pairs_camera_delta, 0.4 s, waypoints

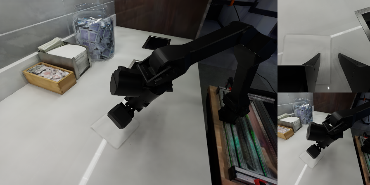R -42 62 478, -45 43 79, 59 -52 62, 40. Camera 398, 8 -74 -67

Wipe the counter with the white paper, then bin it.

position x=+4 y=+11 z=+5 rotation rx=-0.1 ry=-0.2 rz=+0.2 grip=-1
